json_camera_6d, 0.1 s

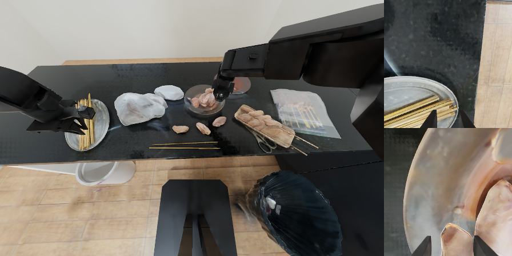R 153 -164 601, 0 49 87, -95 -27 16, 33. L -371 8 362, 0 51 86, 4 86 -51, 17. Base. Camera 478, 0 -50 -87
{"right": {"position": [0.153, -0.164, 0.601], "rotation": [-0.317, 0.825, -0.468, -0.948, -0.274, 0.161], "gripper": 0.033}, "left": {"position": [-0.371, 0.008, 0.362], "rotation": [0.999, -0.036, 0.019, 0.041, 0.859, -0.511], "gripper": 0.017}, "base": [0.000, 0.000, 0.000]}

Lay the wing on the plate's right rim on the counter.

{"right": {"position": [0.153, -0.165, 0.601], "rotation": [-0.317, 0.826, -0.466, -0.948, -0.274, 0.161], "gripper": 0.028}, "left": {"position": [-0.371, 0.008, 0.362], "rotation": [0.999, -0.037, 0.020, 0.042, 0.858, -0.511], "gripper": 0.018}, "base": [0.000, 0.000, -0.001]}
